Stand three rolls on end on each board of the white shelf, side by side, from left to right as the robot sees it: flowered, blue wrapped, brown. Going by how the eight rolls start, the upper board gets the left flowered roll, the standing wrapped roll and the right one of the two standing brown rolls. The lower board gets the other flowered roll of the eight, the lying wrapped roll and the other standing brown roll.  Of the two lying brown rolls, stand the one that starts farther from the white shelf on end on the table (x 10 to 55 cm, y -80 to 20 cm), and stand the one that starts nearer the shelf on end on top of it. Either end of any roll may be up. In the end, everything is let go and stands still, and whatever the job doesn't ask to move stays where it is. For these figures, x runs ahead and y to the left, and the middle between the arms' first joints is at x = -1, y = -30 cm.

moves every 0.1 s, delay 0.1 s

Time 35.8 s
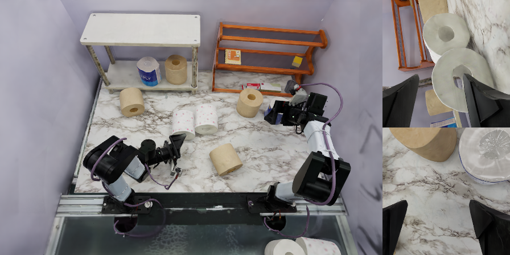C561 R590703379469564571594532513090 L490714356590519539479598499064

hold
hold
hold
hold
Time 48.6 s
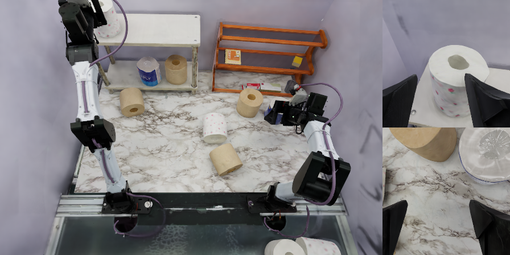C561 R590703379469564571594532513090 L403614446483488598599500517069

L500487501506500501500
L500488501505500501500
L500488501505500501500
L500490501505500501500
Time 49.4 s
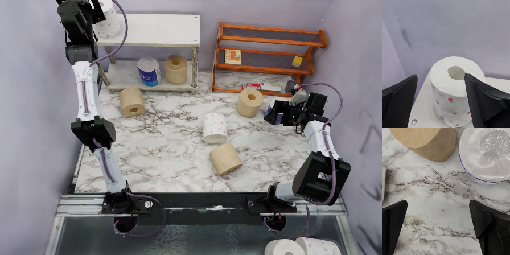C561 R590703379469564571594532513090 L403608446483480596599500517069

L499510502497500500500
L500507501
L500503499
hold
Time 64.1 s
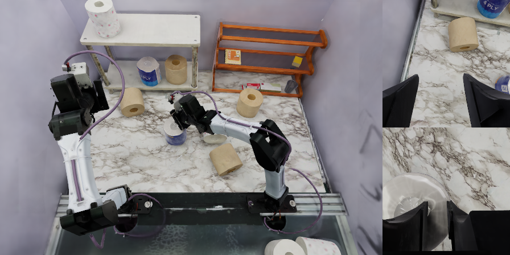C561 R480712382442563552569503573026 L409653370483552584598501520064

R498508499
R500508498
R501508498499499497490
R502508497498499497490
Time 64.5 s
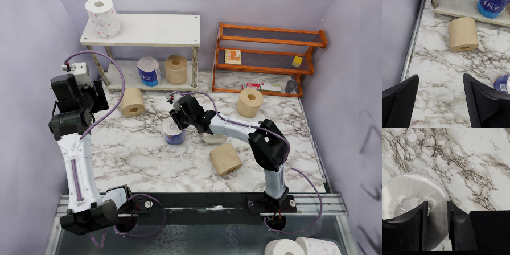C561 R479712382441561553568503573026 L409653370483552584598501520064

R502507497498499497490
R503507497498499498490
R503506497
R503506497
R503506497
R503506497
R503506497
R503506497
R503505497
R502505498
R503505498
R502505498
R502505498
R502505498
R502505498
R502504498
R502503498
R502503498
R501503498
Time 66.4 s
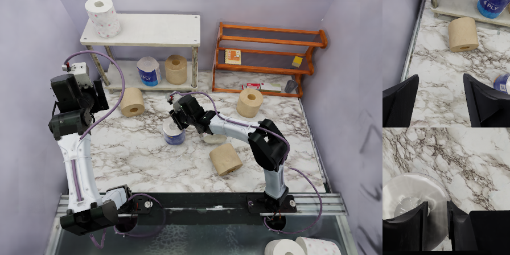C561 R479713382441562552568503574026 L409653370483552584598501520064

R501503498
R501503498
R501503498
R501503498
R501503499
R501503499
R501503499
R501503499
R503503501499500499528
R505503503500500499528
R505502503500500499526
R502501502
R501498503
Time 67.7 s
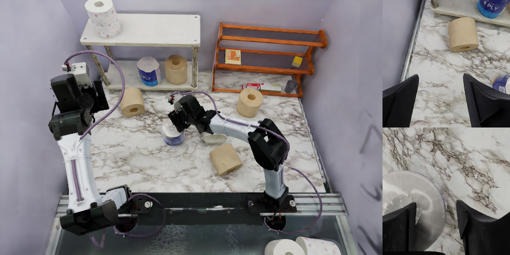C561 R480714382441564550567504574053 L409653370483552584598501520064

R501497504
R501496505
R501496505503501500500
R501496505
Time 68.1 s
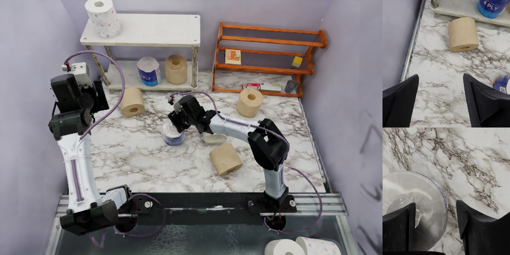C561 R480715381441564549567504574053 L409653370483552584598501520064

R501496505
R501496505
R501496504
R500496504
R500496504
R500496504
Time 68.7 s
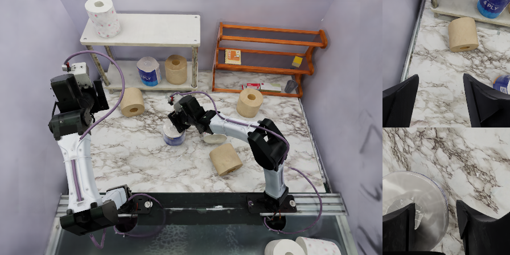C561 R480715381441564549567504575053 L409653370483552584598501520064

R503493502500501499500 L503497499498501499500
R505491500499501498500 L506493498497502499500
R506484498498501497500 L519493507498507498500
R507477496497501496500 L531499515499511498500
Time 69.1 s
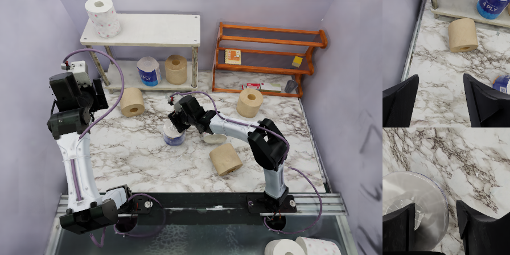C561 R480715381442565549567503574053 L409650370483551584598501519064

R511460496496501496500 L553518521498519498500
R515443497496502497500 L566531524498523498500
R533429504496506500512 L575541522500525498500
R549417513498511504512 L580548519502526498500
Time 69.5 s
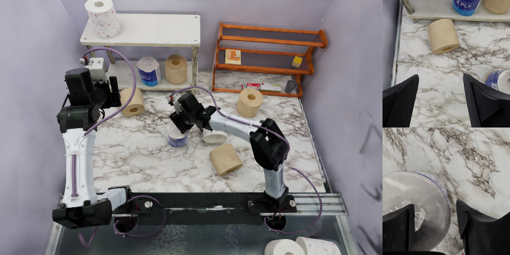C561 R485715378450575543567502574054 L425654375500553585600500500064

R566414519500515508509 L583546513506526499500
R574415520501517510500 L584539508510526498500
R574422515502518512500 L586531502515526496500
R573431508502518512500 L586527498518525495500
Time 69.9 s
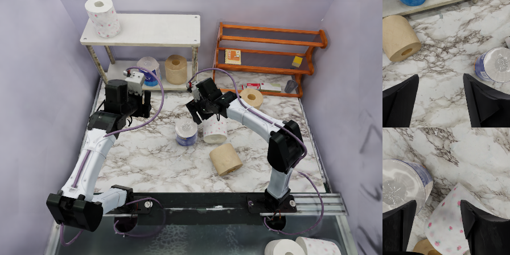C561 R509701383462580546579503561065 L452672376526555580595499469064

R572438500503518512500 L582528491518524493500
R574444495503519512500 L578530485518523492500
R574446492506521512500 L555536486514516493500
R575446491508522511500 L536541487510511494500
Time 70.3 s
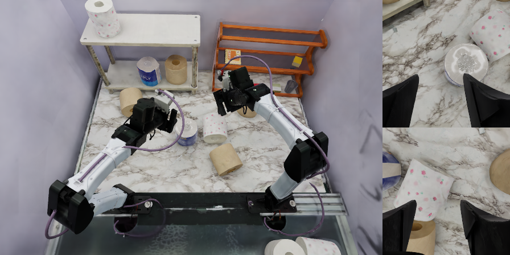C561 R537690384471581551590505543065 L478686370550546573583500444064

R574446488511523510500 L515539492504505498500
R574446486514524509500 L504538493499502501500
R575447483517525507500 L500524496
R575447481519525504500 L500515496
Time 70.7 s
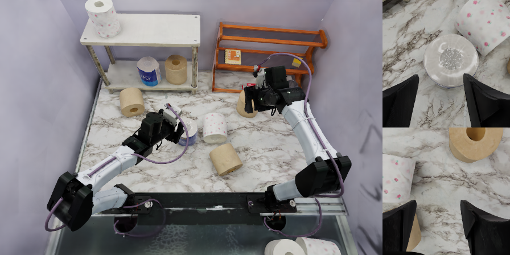C561 R565682378485579560598505518065 L483698366555544571579500438064

R572447479521525501500 L501509497
R568448477522525498500 L501509497
R555453478520521497500 L500510496
R546456480519518496500 L500510496
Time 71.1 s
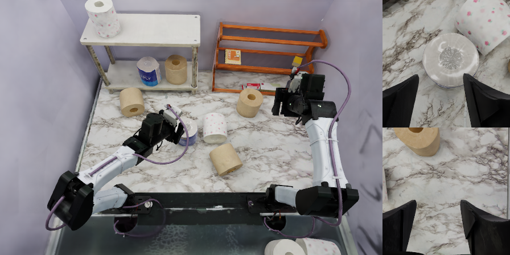C561 R590673369504572569600503491065 L483699366556544571578500438064

R530461488517512497500 L500510497
R519466493516509498500 L500505499
R508470500514504499500
R502471504513502499500
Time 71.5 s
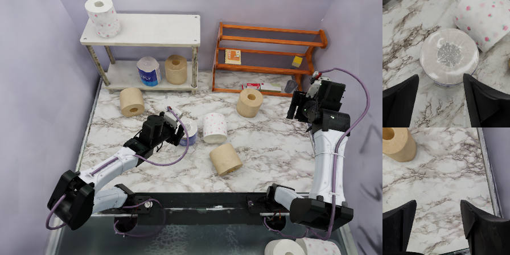C561 R600669362517568572597501477065 L483701365556545570578500438064

R500471506513501499500
R499471507513500499500
R499471507513500500500
R499471507513500500500
R499472507513500500500
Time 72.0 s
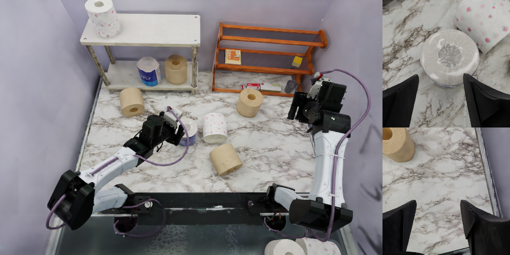C561 R601669362518567572597501476065 L483701365556544570578500438064

R499475508512500500500
R499479509509500500500
R499486508506500501500
R499493506503500501500
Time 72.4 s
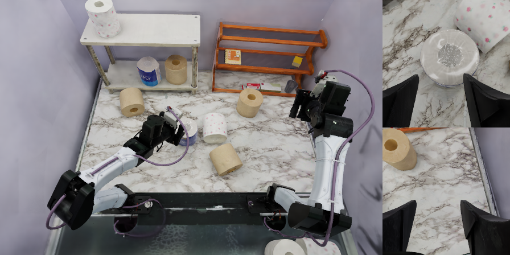C561 R601663363519560578597501476065 L483701365556544570578500438064

R499500503
R499504501
R500505500
R500504500
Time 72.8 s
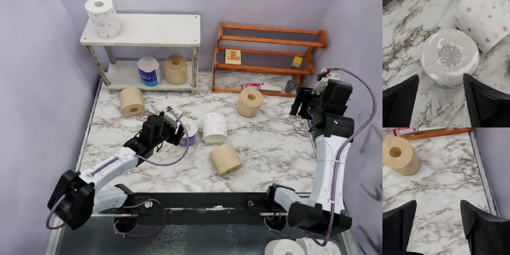C561 R601661364519558579597503476065 L483701365556544570578500438064

R500503499
R500503499
R500502498
R500502498
R500502498
R500502498
R500502498 L501499497499502501500
R500502498 L503496494498503502500
R500502498 L518492495499509501500
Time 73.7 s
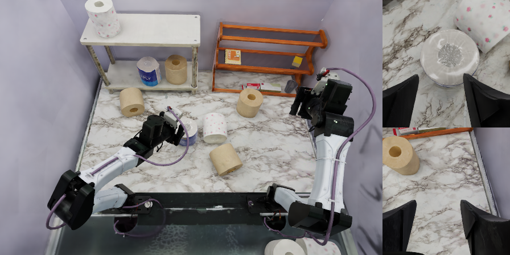C561 R601661364518558579597503476065 L483701365556545570578500438064

R500502498 L532486498501513500500
R500502498 L543480502504516497500
R500502499 L547478505507516495500
L534486504506511496500
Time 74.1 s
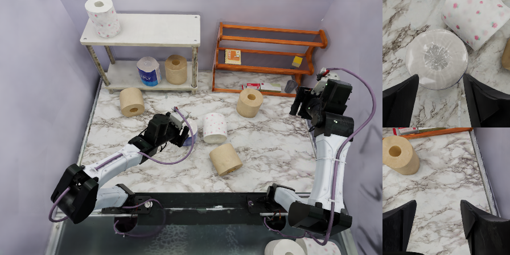C561 R601661364518559579597503476065 L490703363560549563573500431064

L522492505505507497500
L513488506505504497500
L510484507505503496500
L509482506505503496500
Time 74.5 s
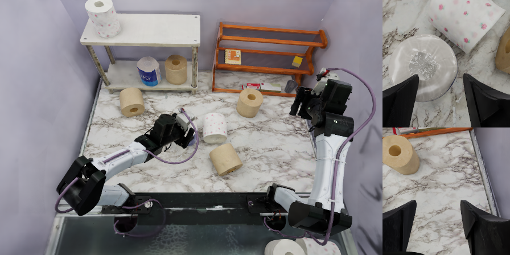C561 R601662364518559579597503476065 L494706363563549560569499428064

L509482505505503496500
L508483505505503497500
L508483505505503497500
L507484505505502497500
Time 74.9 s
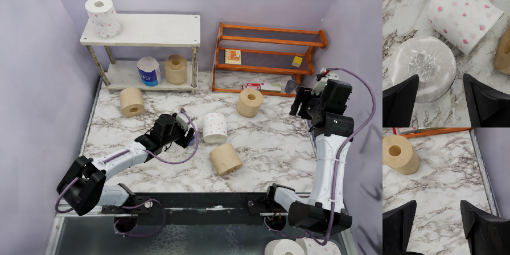C561 R601662364518559579597503476065 L495705363564548559568499427064

L506486505504502497500
L504489504503501498500
L502494502
L500498501
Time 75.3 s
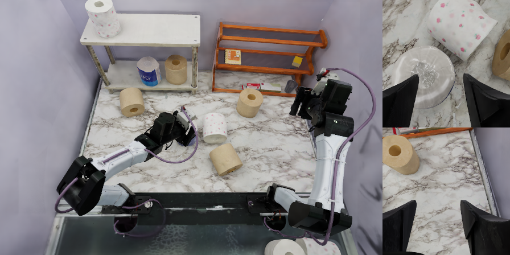C561 R601662364518559579597503476065 L497702364567544560567500426064

hold
hold
L499502500
L499502500
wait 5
L502500503501499499500
L506498506503499498500
L510504509504499497500
L513510510504499497500
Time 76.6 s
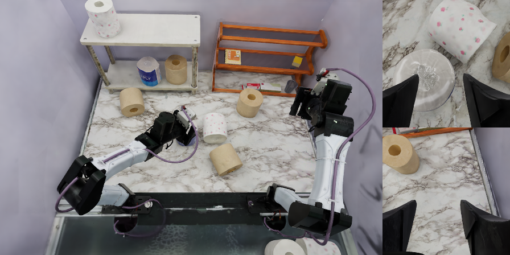C561 R601662364518559579597503476065 L498701365567543560567500425064

L511520506503500497500
L507528502
L501534498500500499500
L498537495498499501500
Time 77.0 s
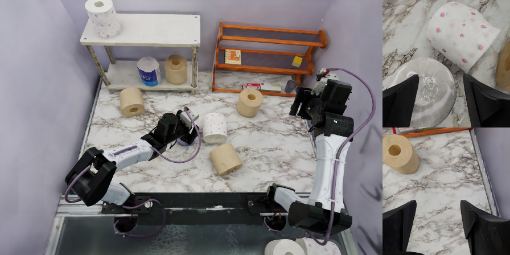C561 R601662364518559579597503476065 L501706368568540561566501425064

L497533494497499502500
L497528493496499503500
L495527491495500503500
L494526489494500504500
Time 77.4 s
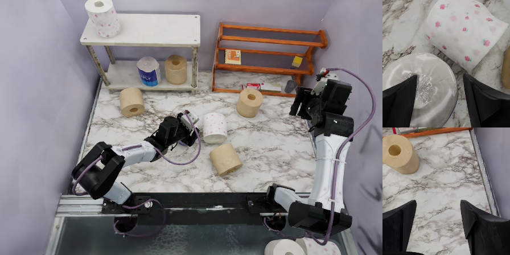C561 R601662364518559579597503476065 L502711369569538562566502425064

L493525488494500504500
L493525488494500505500
L493525489494500505460
L493525488494500505460
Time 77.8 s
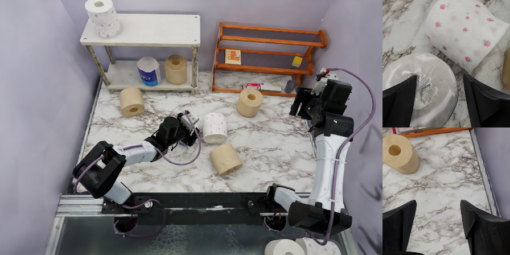C561 R601662364518559579597503476065 L502711369568538562567502426059

L494524488493500504460
L492525489492500505466
L492524490492499505468
L493523490492499505469
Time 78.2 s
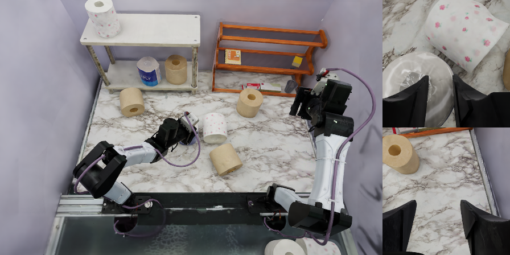C561 R601662364518559579597503476065 L502711369569536563567503425031

L493522491492499505470
L492522491492499505471
L493522491492499505471
L492522491492499505490
L493518492492499505490
L493514493492499505490
L494505494493499506490
L495496496493499506490
L496475496492499507490
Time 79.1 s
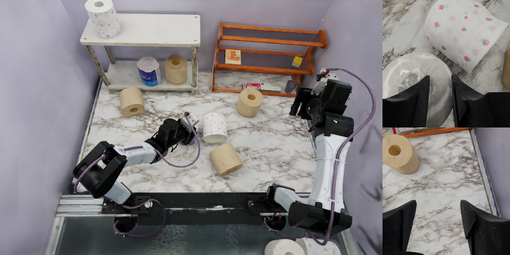C561 R601662364518559579597503476065 L502711368569537563566503425029

L497457496491499507490
L498430499494499505490
L500405504500499500490
L499379516510496494490
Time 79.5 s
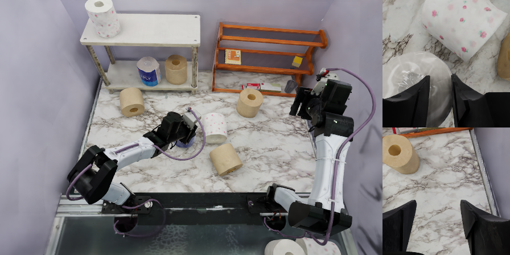C561 R601662364518559579597503476065 L500708366563553556566500425028

L495363525517493489490
L486368532521490487490
L477377536523487486490
L472394536523486486490
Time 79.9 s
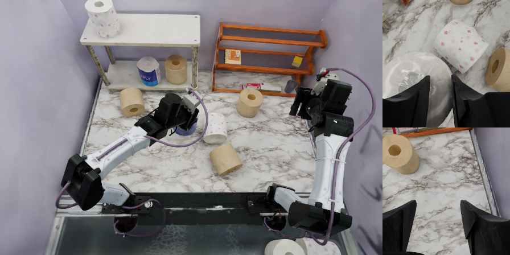C561 R601662364518559579597503476065 L500682370563548561569502427028

L473402531523487487490
L481411523522491487490
L487415517521494487490
L491421512520496488490
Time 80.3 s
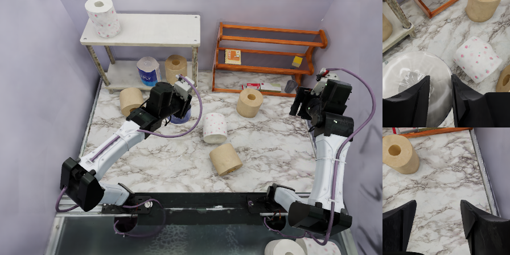C561 R601662364518559579597503476065 L494671378557542570576504435028

L493426509519497489490
L495429507519498489490
L496430507519498489490
L496430507519498489490
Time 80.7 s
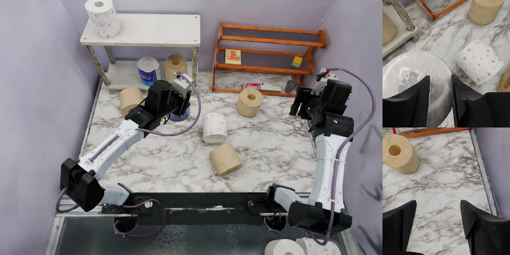C561 R601662364518559579597503476065 L493670379557541571577504436028

L496430507519498489490
L496433506518498490490
L498445506515498491490
L501465506511499494490
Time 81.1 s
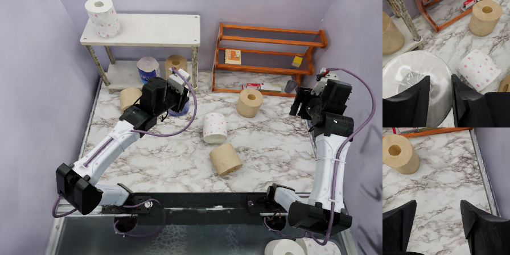C561 R601662364518559579597503476065 L492659379558531575578505437028

L502488506505500498490
L503504506
L502508504
L503509503
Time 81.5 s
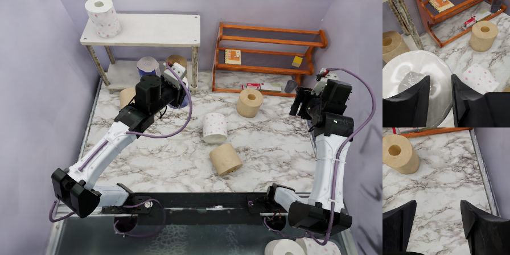C561 R601662364518559579597503476065 L491650380559522578579506439028

L502508502
L501506501
L501503500
L501502499
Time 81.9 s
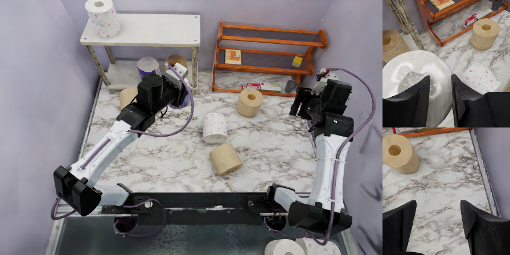C561 R601662364518559579597503476065 L492652381559524577578507438028

hold
hold
hold
L500502499
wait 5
L498495503501499497490
L497488507502498494490
L488476516505495490490
L481465523507493487490
L470449531511489485490
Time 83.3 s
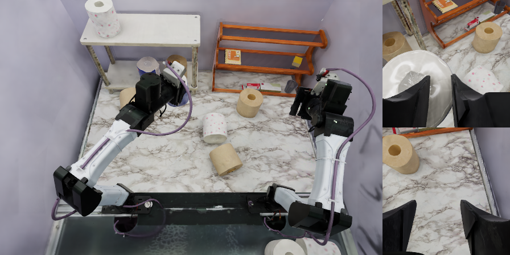C561 R601662364518559579597503476065 L489650384557521580580506441028

L463436536514487484490
L458424537518485484490
L453418536521484485490
L451421535521484487490
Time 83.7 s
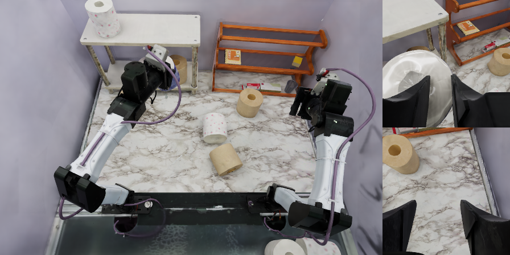C561 R601662364518559579597503476065 L477637395546506589589502454028

L450425536520483489490
L449433539517482491490
L449439540514482493490
L454445545510484495490
